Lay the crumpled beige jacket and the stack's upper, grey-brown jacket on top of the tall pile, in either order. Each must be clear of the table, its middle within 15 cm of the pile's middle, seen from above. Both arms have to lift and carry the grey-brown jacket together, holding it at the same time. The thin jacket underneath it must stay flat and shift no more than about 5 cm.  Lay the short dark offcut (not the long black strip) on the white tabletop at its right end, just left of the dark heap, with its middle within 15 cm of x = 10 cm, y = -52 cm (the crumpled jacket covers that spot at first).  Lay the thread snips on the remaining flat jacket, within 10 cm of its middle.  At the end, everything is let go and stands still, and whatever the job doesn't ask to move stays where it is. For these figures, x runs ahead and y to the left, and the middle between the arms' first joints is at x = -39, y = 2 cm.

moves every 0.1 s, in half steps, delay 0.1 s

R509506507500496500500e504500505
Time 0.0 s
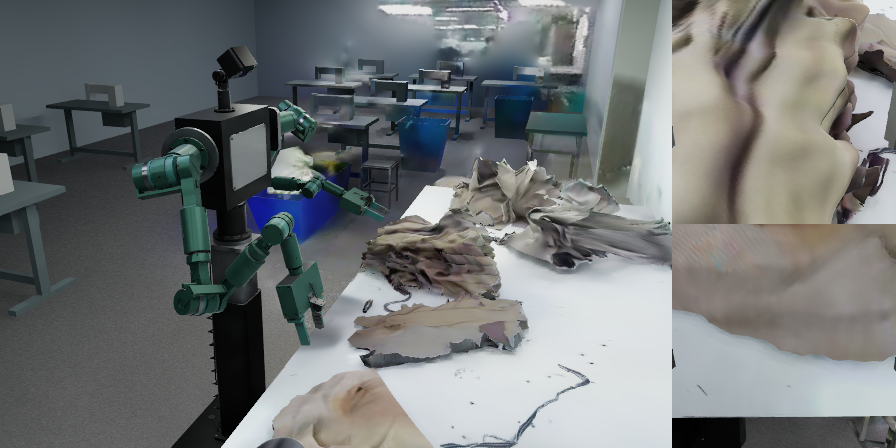C520 R489699581522597494465502406080e425675584 L549693801587537468466498406080e417673849

R533524529500484500500e512502517 L501496504
R561546559501472502500e522504533 L503496503
R580562584498462501500e531504546
R590572604494452500500e536502555
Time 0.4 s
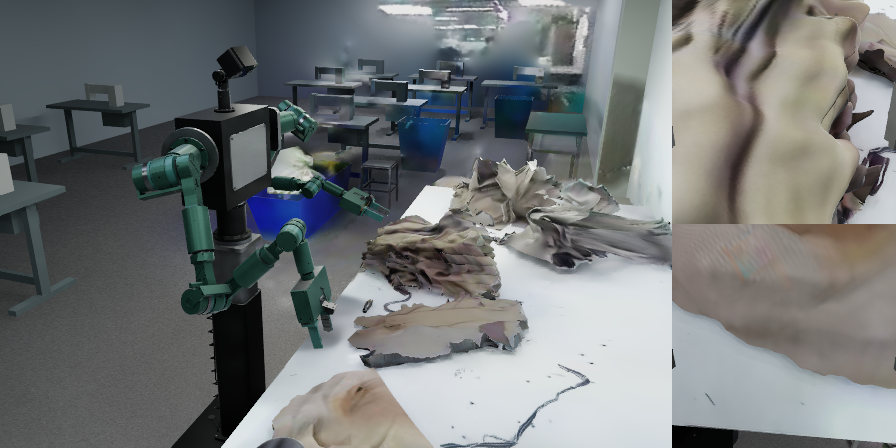C520 R500708592522598497482501402080e429675589 L549693801587537468466498406080e417673850

R589576619489448500500e540498558
R578570619486448496500e536496555
R564560609483450495500e532494548
R547544585486458496500e526494538
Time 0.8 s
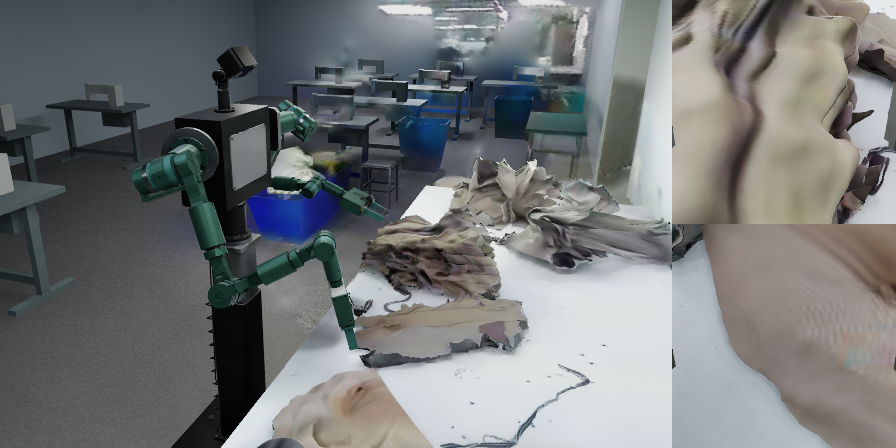C520 R517723616525597496520491402080e436675599 L549693801587537468466498406080e417673850

R527524552490474497500e516496522
R507508521497490499500e505498507
R501502504
hold
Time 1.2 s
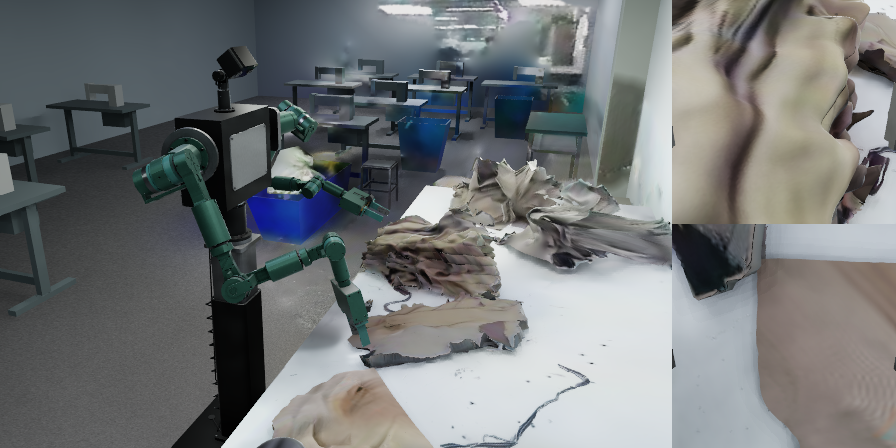C520 R520726624526596496531487406080e438675604 L549693801587537468466498406080e417673850

hold
hold
R493512498497500503460
R489522498494500508460
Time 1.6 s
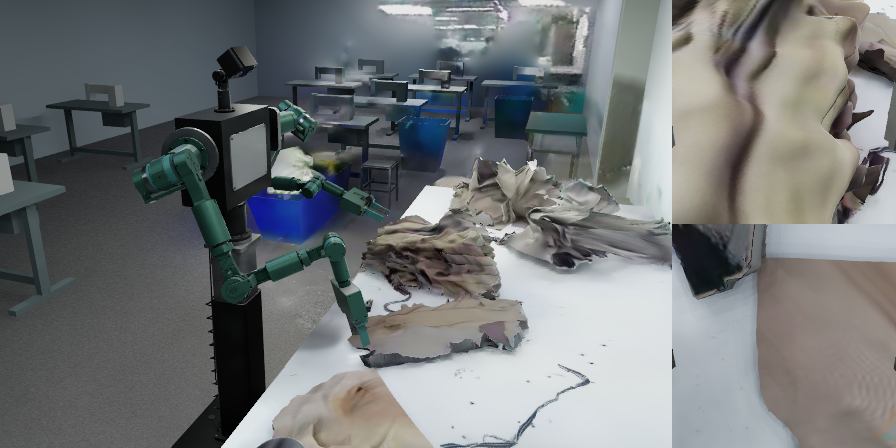C520 R520727623526597495531487406071e439674604 L549693801587537468466498406080e417673850

R488526496494498508460
R490522497496498506466
R490522497496500508477
R490524497496500508489
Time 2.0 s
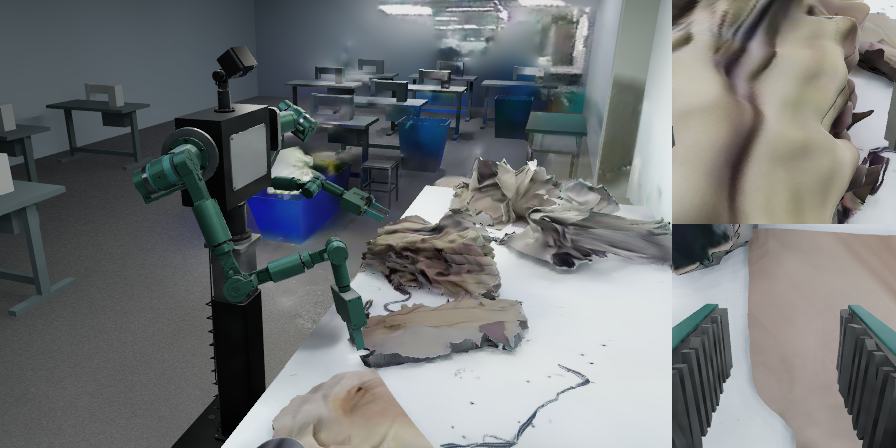C520 R518732622520598492532486406030e439674605 L549693801587537468466498406080e417673850

R490522497496500508500
R490520497496500508500
R493518498498498505500
R493518498498498505500
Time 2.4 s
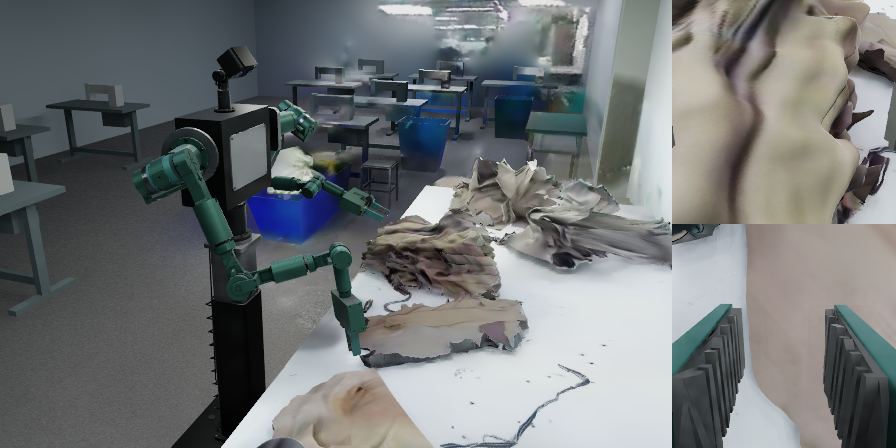C520 R516737621515598489533485407028e440674606 L549693801587537468466498406080e417673850

R493516498498500505500
R493512498497500503500
R493512498497500503500
R495512498
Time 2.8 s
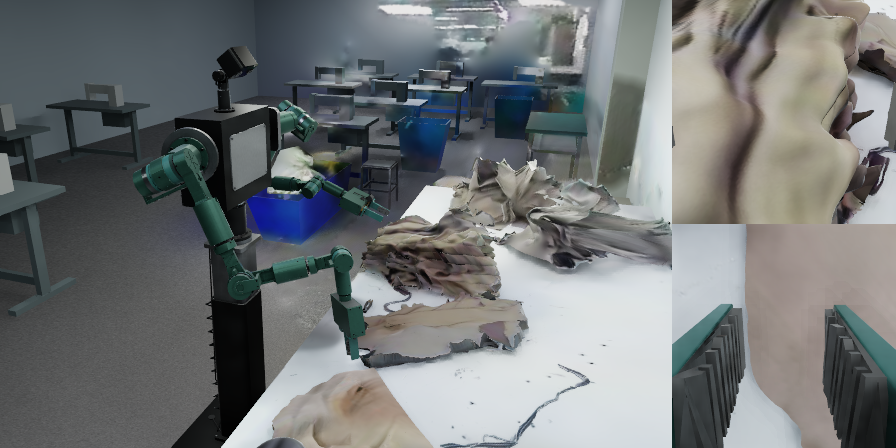C520 R514740621512598487534484407028e441674607 L549693801587537468466498406080e417673850

R496510499499500504500
R496508499498500505500
R497508499
R497508499
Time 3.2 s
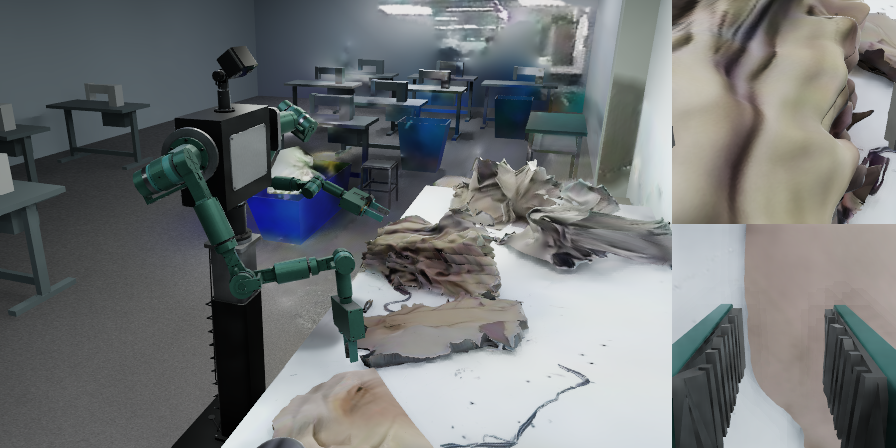C520 R514741621509599486534484407028e441673608 L549693801587537468466498406080e417673850

R496508499499498503500
R496506499
R497506499
R497506499499500503500
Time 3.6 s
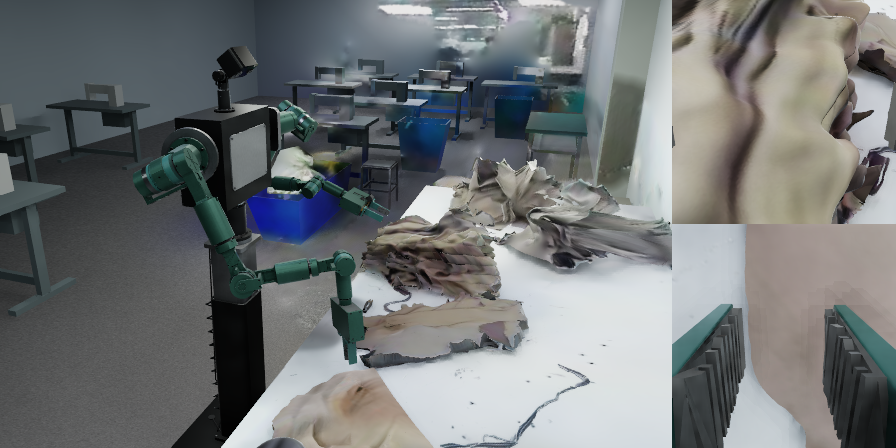C520 R513743621509599486534484408028e441673608 L549693801587537468466498406080e417673850

R497504499
R497504499
R497504499
R497506499499500503500
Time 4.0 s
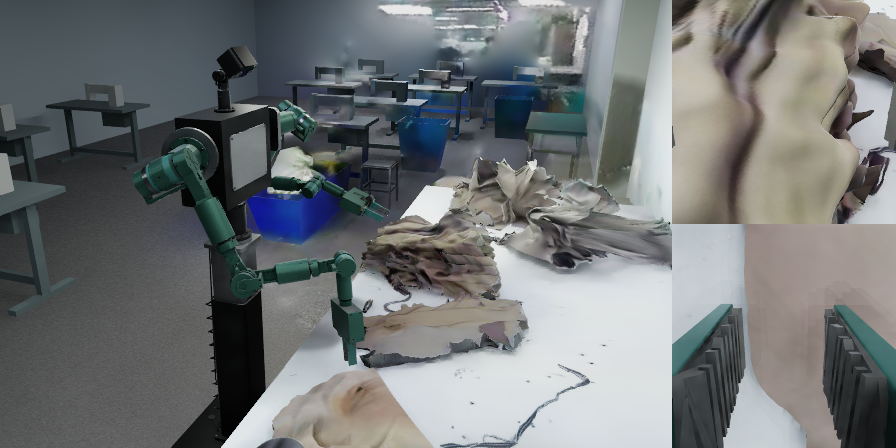C520 R513743620508599485534483408028e442673609 L549693801587537468466498406080e417673850

R498506501
R498504501
R497504499498500501500
R499504498
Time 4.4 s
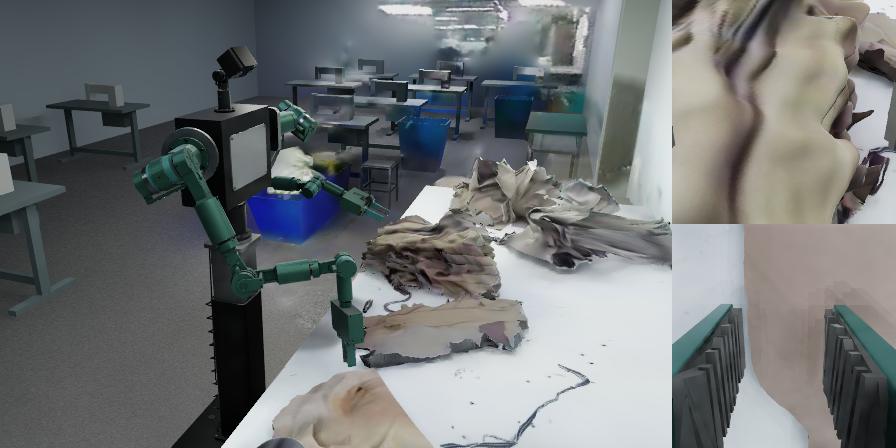C520 R512745620506599484535483408028e442673609 L549693801587537468466498406080e417673850

R500504500499500503500
R497504499
hold
hold
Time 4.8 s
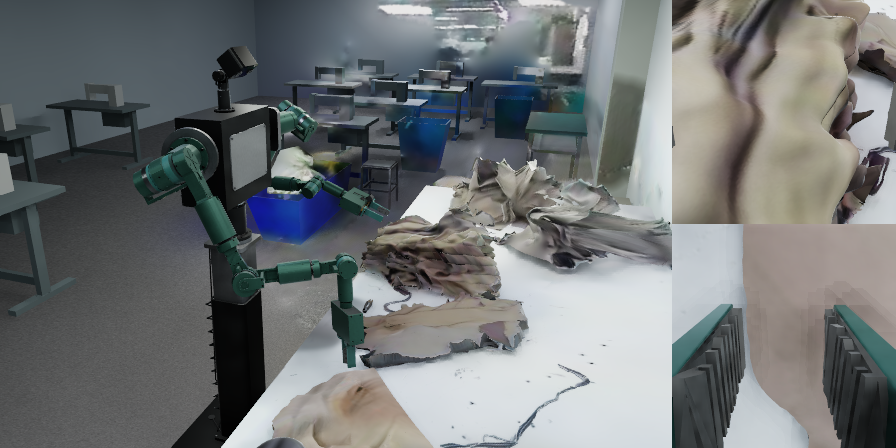C520 R512745620505599484535483408028e443673610 L549693801587537468466498406080e417673850

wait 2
R499506503
R501510504
R501510502500498500500
R499510503
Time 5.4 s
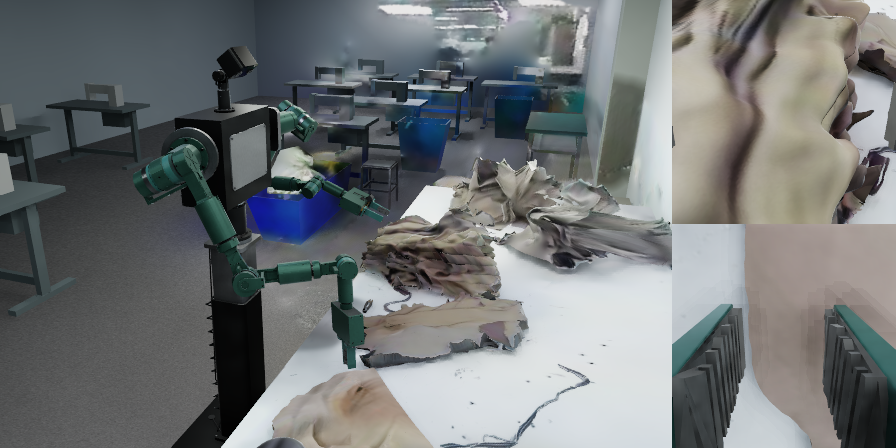C520 R512747620506598484535483408028e443673610 L549693801587537468466498406080e417673850

R499510503
R501508502
R501506502
R501506502
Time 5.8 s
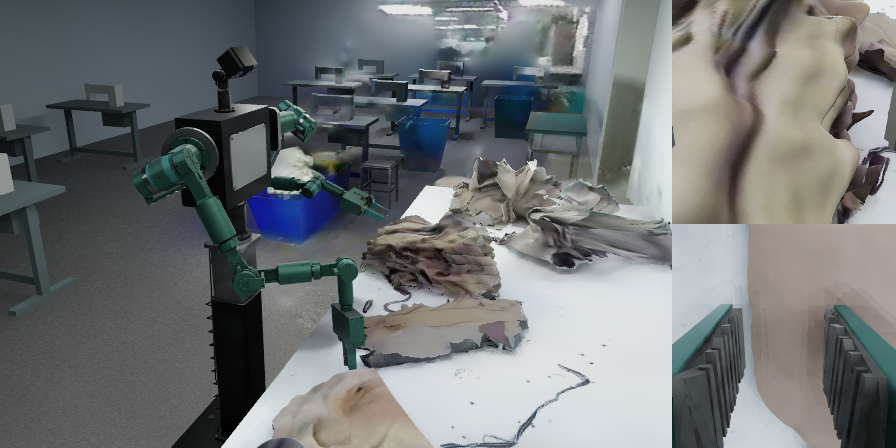C520 R513748621506598484535483408028e443673611 L549693801587537468466498406080e417673850

R500506500
R500506500
R500504500
R500504500
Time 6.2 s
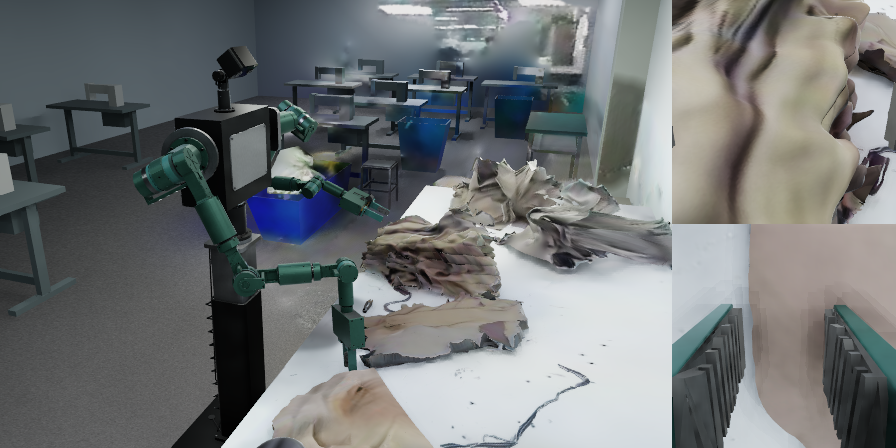C520 R513749621506598484535483408028e443673611 L549693801587537468466498406080e417673850

R500506500
R500506500
R500504500
R498504501
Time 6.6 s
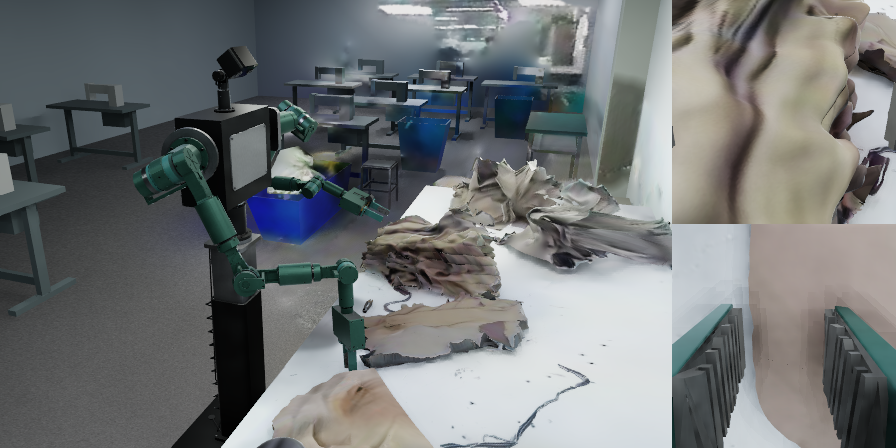C520 R513750621506598484535483408028e443673611 L549693801587537468466498406080e417673850

R500504500
R500504500
R500506500
R500506500
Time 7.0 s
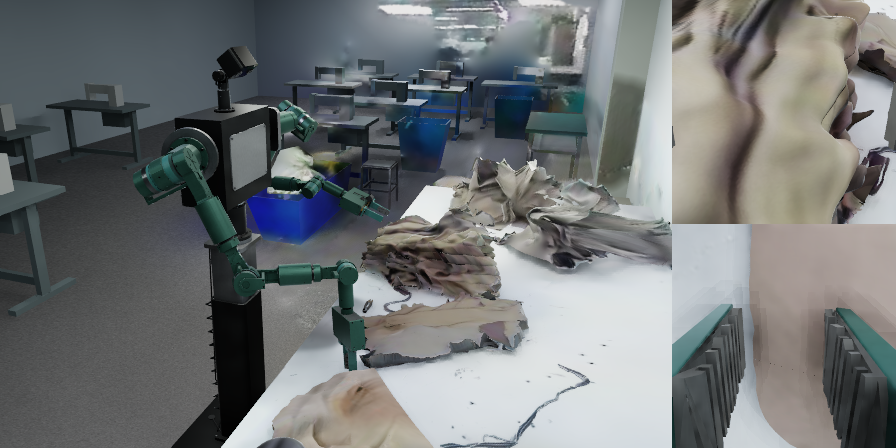C520 R513751621506598484535482408028e443673611 L549693801587537468466498406080e417673850

hold
hold
hold
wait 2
R500500500500498500472
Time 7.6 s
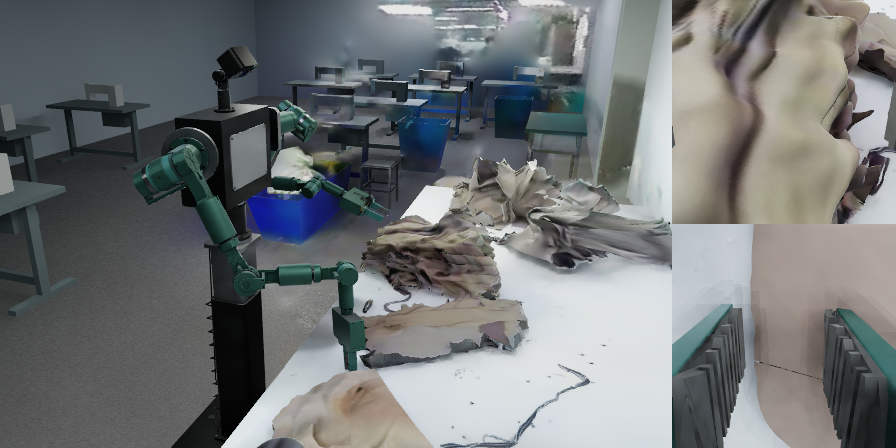C520 R513751621506598484535482408028e443673611 L549693801587537468466498406080e417673850

R500500500500498500472
R500500500500500500481
R500500500500500500491
R500500500500500500491
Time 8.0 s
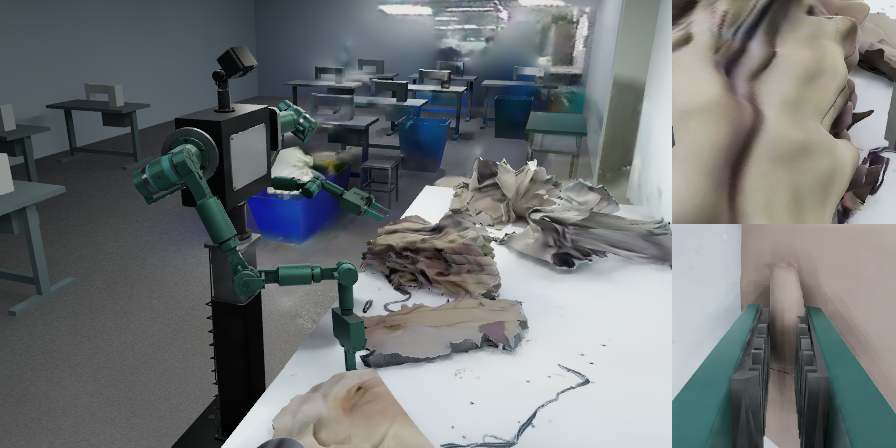C520 R513751621506598483536482408010e443673611 L549693801587537468466498406080e417673849

R500500500500500500491
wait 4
R500494500 L500496489
R502488499503500501491 L503492478503502501500
R502486499 L506492475
R501486497504500501491 L506492475503502501500
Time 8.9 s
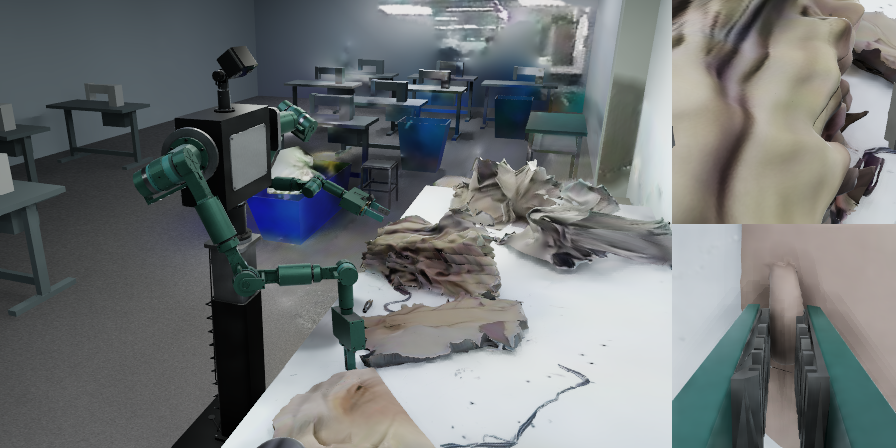C520 R513750622506599485537484408010e443673611 L549693798587538468466498406080e419674848

R500490500 L503494484e519506510
R499490498 L503494484e520506514
R501488497503500501491 L505492477504502501500
R501486497 L506492475
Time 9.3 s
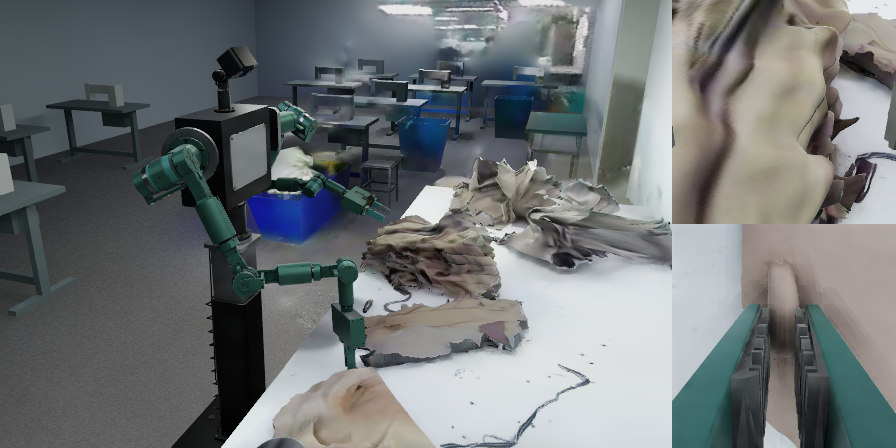C520 R513748622505599487537486408010e443673610 L550691793586539468465499406080e423677848

R499486498503500501491 L506492475503502501500
R501486497503500503491 L506490475
R501484497 L506490475503502501500
R502484499504500501491 L504492475e532512501
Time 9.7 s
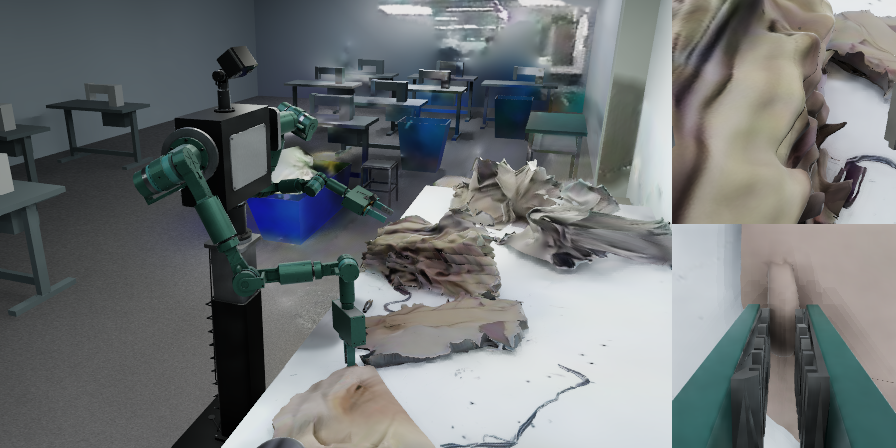C520 R513745622503599489537489408010e444672609 L551689788585541467464501407080e429680846

R501486497 L505492477504500501500e531512504
R502486495 L507490476
R501484497503500501491 L506490475502502499500
R501484497505500502491 L504490475503504501500
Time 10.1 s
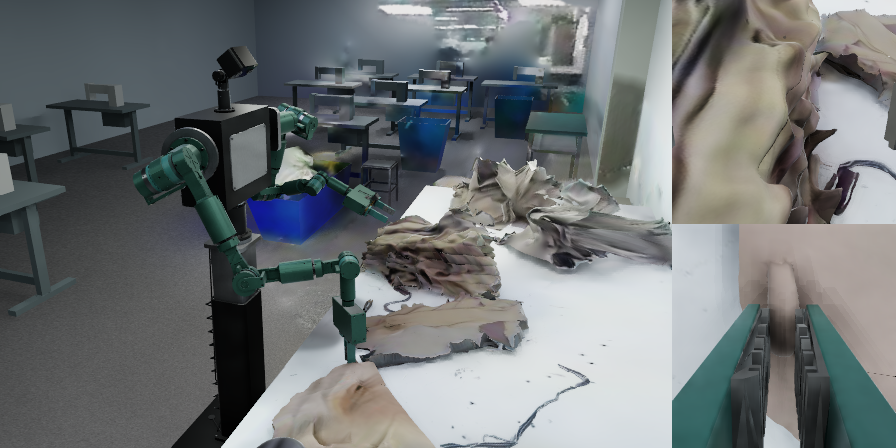C520 R513742621503600492537492407009e444671608 L552687782585541467463503407080e435683844

R502484495 L506490475
R502482495504500501491 L506490475503502501500
R501482497 L506490475
R501484497504500501491 L505492473503500501500
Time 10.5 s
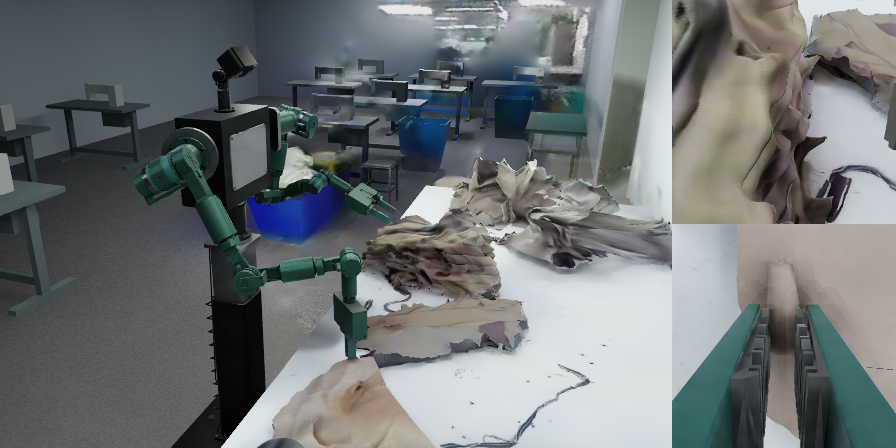C520 R513738620502600495537495407009e445670606 L554685777584543467461505408080e441685840

R501484497 L504492475504502501500e535510490
R503484497504500501491 L504490475e537508498
R502484495 L506488475504504499500
R502484495504500501491 L504488475504506499500
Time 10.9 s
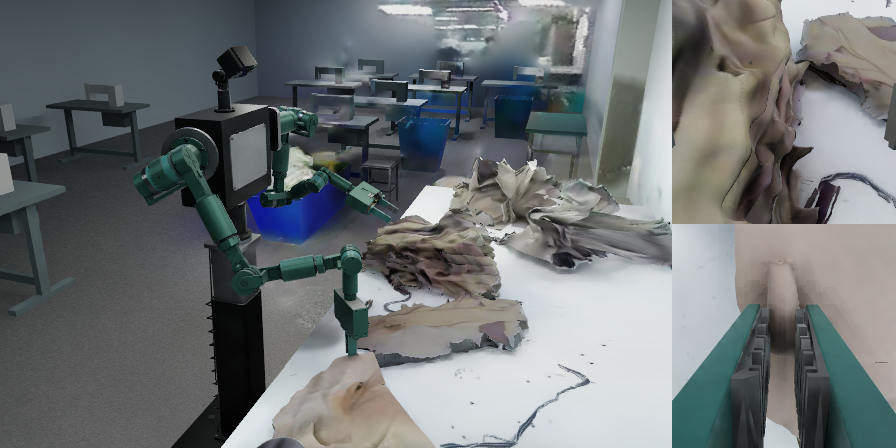C520 R513735619501600498537497407009e446669604 L554682772584543467460507409080e447687836

R502484495 L504490475504504501500
R502482495504500501491 L503490473506504500500
R502482495504498501491 L503488473504504499500
R502482495504500501491 L504490475504504499500
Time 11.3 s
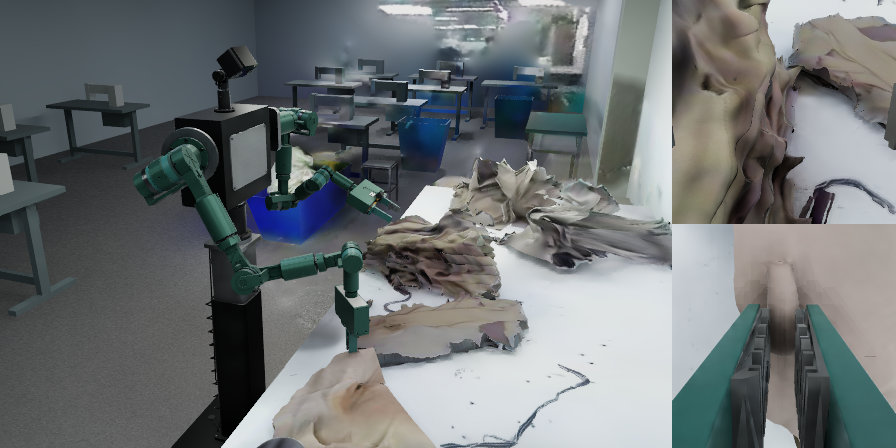C520 R514731618501600501537501407009e447668603 L555680766583544465457511410080e453689832

R501486497 L503492478504504501500
R502482495504500501491 L500490477506508500500
R504476492507498502491 L500488475508512497500
R506474492509500501491 L500486475508512497500
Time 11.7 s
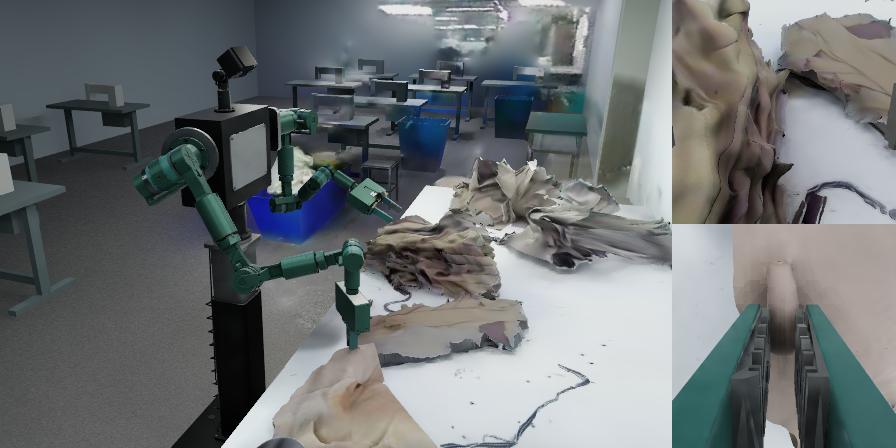C520 R514727617500600505537505407009e448667601 L555679761581546463451515414080e458689828

R504474492508500499491 L500486477508510497500
R504474492506500500491 L500488477508510497500
R504474492507500502491 L499488479509512497500
R504474492506500500491 L498488482509512495500
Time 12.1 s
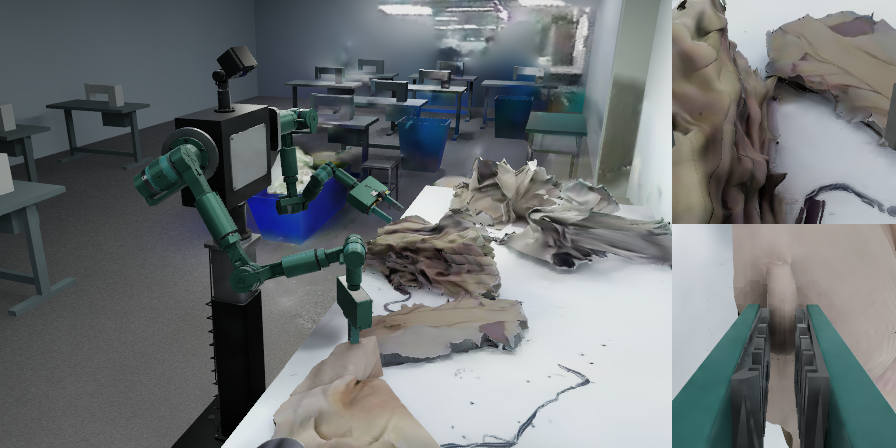C520 R515721616500599511538511408009e449664598 L555676755578547458444523420080e465690826

R504474492506500500491 L498490482507512495500
R504474492506500500491 L498490482508512497500
R504474492506500500491 L498490484508510497500
R502476493506500500491 L497490486507510495500
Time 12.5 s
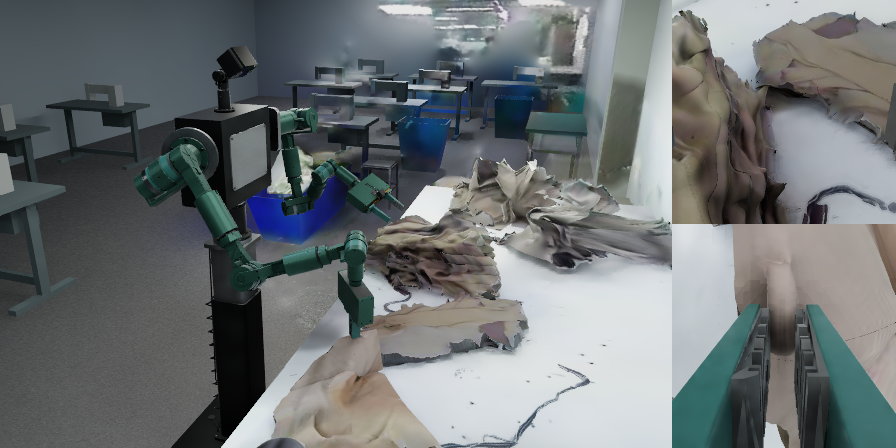C520 R516716614499599515537515408009e451663596 L554674752576547455439528426080e470689826

R504474492506500500491 L497490486507512495500
R504472492506500500491 L497490484509512497500
R504472492506498500491 L497490486509512497500
R504476492 L497490486507512495500
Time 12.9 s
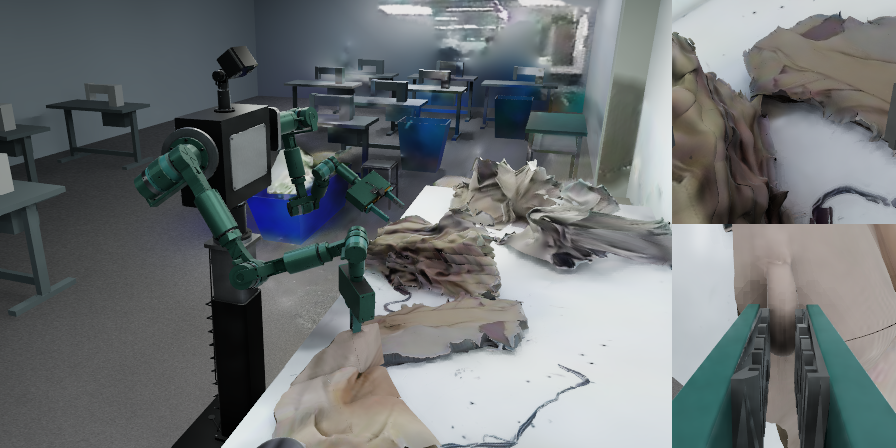C520 R516710613499598520538519409009e452660594 L554672749573548451433534434080e475689826

R504476492504500499491 L496492489507510495500e511498494
R504474492506500498491 L496492489507512495500e513498489
R502474493506500498491 L495490487508512497500
R502472493506500500491 L495492487508512497500
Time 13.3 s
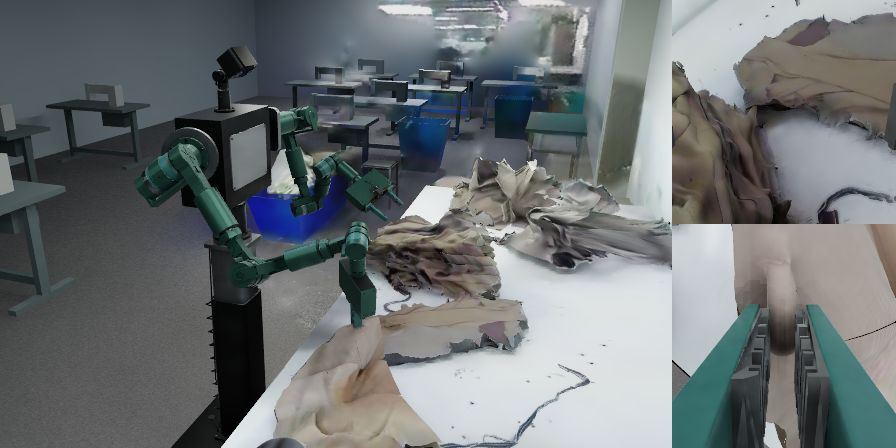C520 R517705611500597524538523410009e453658592 L552670746569549447428540444080e480688825

R504476492506500500491 L498492488507510495500
R504474492506500498491 L497492491507510495500
R502474493 L496490489507512495500
R502474493504498499491 L496492489508512497500
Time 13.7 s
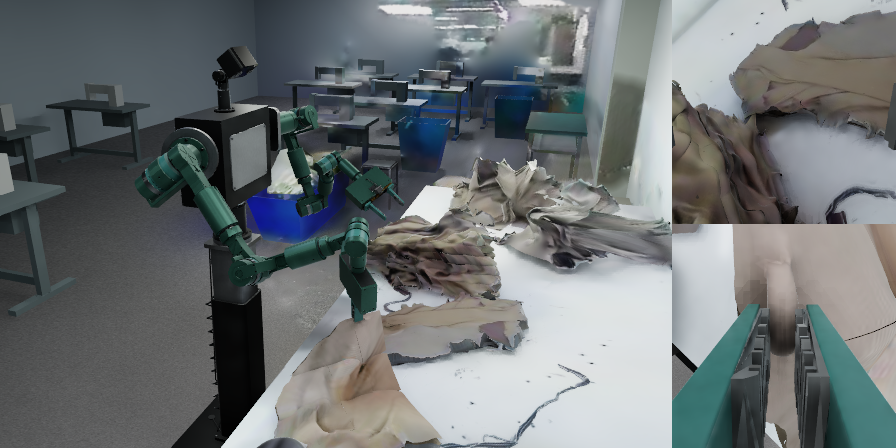C520 R517699609500596528538526411009e454656590 L552669743566550444425545452080e486686824

R504472492506498498491 L496492489509512497500
R504474492 L496492489507512495500
R502476495503500497491 L496490489507510495500e512496487
R502474495505500496491 L496492489508512497500e514496480
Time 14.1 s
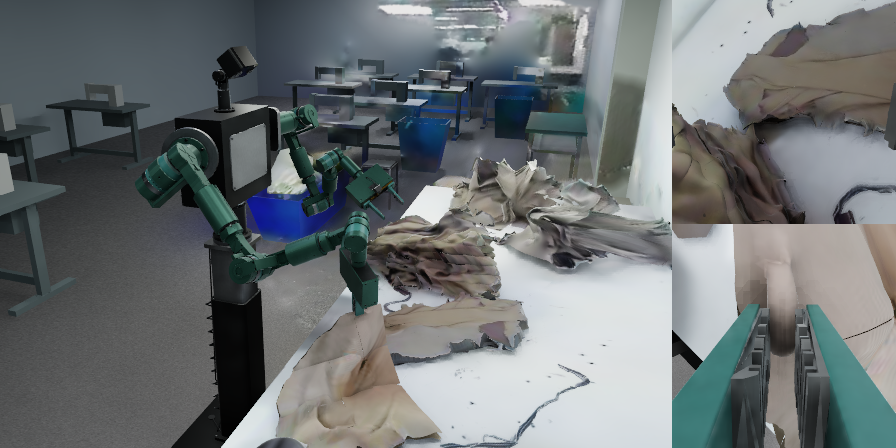C520 R518694608502595530539527412009e455653588 L551667742563552442423550461080e490685824

R502472493506500498491 L495490487508512497500
R502472495 L496490489507512495500
R502474495503500497491 L496492489507512495500
R501474497 L497492491507510495500
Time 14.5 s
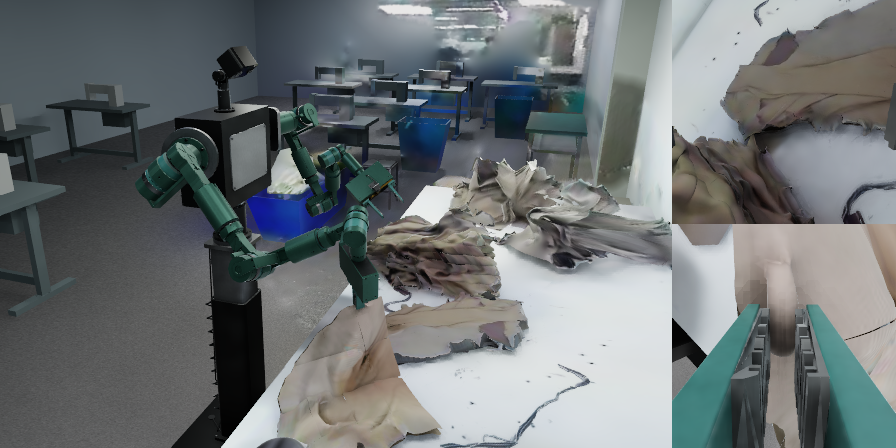C520 R518689607503594533540530413009e456651587 L550665739559553439421554471080e495683821

R501474497504500499491 L496490489507510495500
R503472497505502496491 L496492489509512497500
R501470497 L496492489509512497500
R501474497504500499491 L496490489507510495500e510494481
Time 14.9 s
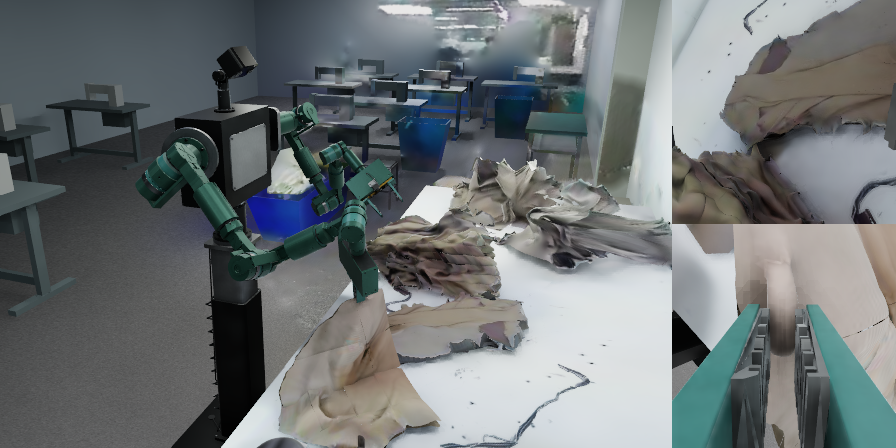C520 R518683606505593536540531414009e457650586 L549663736555555437421558481080e500681819

R502474499503502497491 L496490489507512495500e506496481
R501474502 L493492487507512495500
R501472502503502497491 L494490489507512495500
R501470502 L494490489507512495500
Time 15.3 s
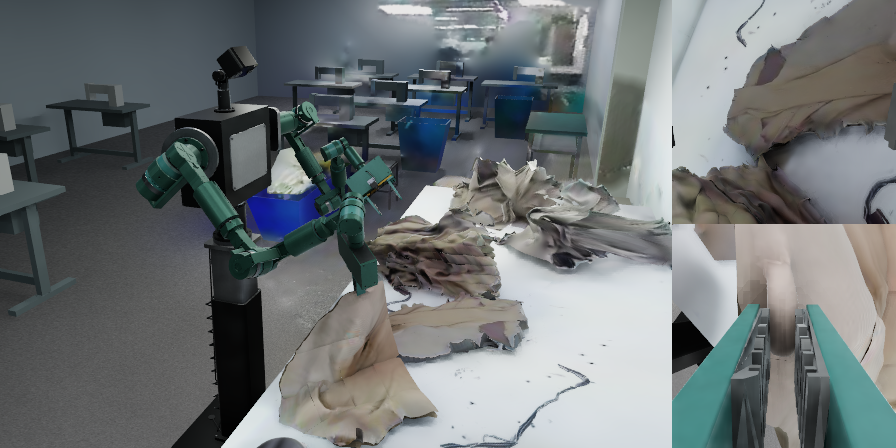C520 R519677606507592538540532414009e458648585 L547661734551556435422562492080e503679816

R501474502503502497491 L497490491507510495500
R501474504 L496490489507510495500
R499472504501502497491 L494490489509512495500
R500472506502504495491 L494490489509512495500e513490476
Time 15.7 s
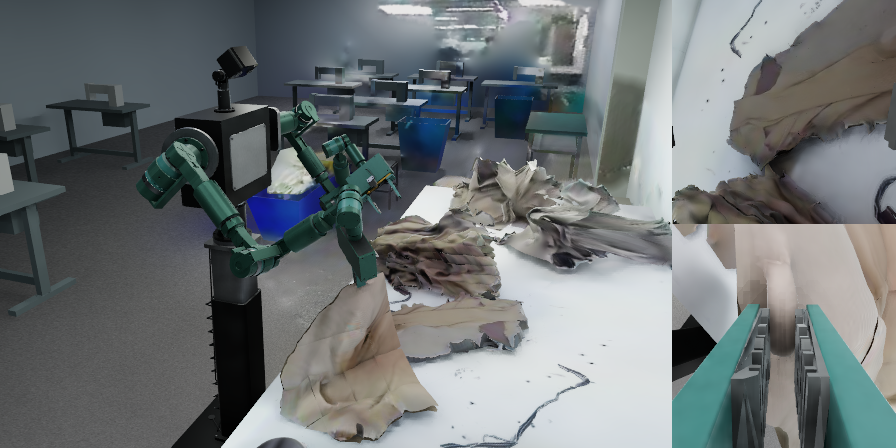C520 R518672607510592539539532414009e459647585 L546659732548558434424565502080e508676813

R500474506502504495491 L494490489507510495500e508492474
R499476504 L492490490507510495500
R500474506501504497491 L492490490507510495500
R501472508 L494490489507512495500
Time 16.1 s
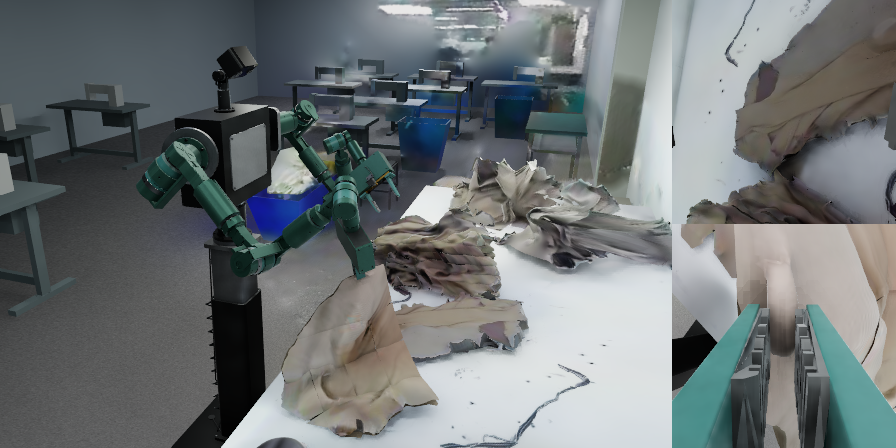C520 R518666607513591539537532413009e460645585 L545657730545560434427567511080e511674810

R499474509501504497491 L494490489508512493500
R498472507501504496491 L492488490508510493500e510488475
R500476506 L493490492507510495500e506490475
R501476508501504497491 L492490490507510495500
